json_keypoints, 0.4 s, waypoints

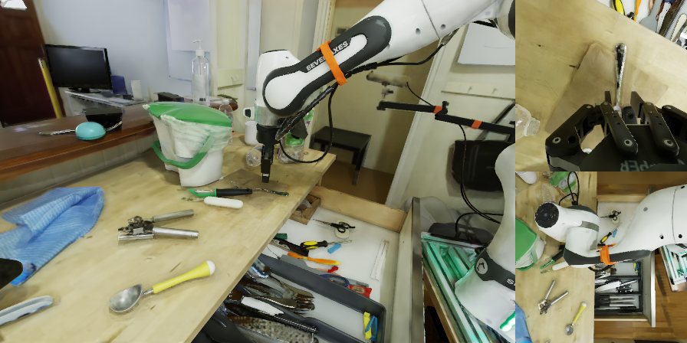R 593 -138 57, -1 0 -100, -14 99 0, 35. Camera 470 524 410, 20 -87 -45, -97 -25 5
{"arm": {"points": [593.8, -137.6, 176.7, 597.0, -165.2, 56.7, 589.4, -110.5, 56.6]}}

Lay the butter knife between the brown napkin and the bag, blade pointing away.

{"arm": {"points": [595.6, -132.5, 135.7, 599.1, -160.1, 15.8, 590.8, -106.1, 15.6]}}
